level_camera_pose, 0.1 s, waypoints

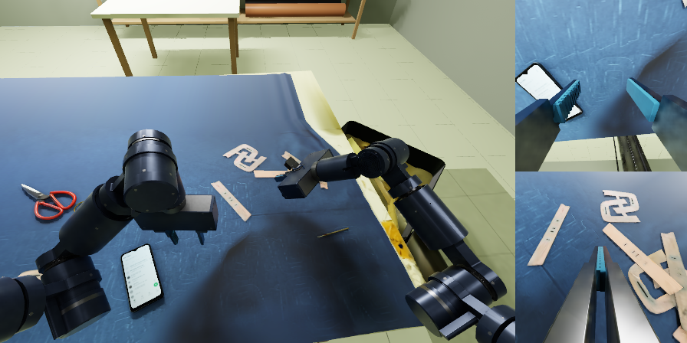R 69 577 480, -55 71 45, 64 0 77, 0. L -166 566 273, -1 100 -1, 100 1 0, 59. Base. Head 0 49. Camera 652, 0 75 66, 100 -1 0
R517644370445571545564500577000 L458641318499600499600501500059 B500500500 E500500

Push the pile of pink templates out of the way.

R517644370445570545564501577000 B519505496 E500497
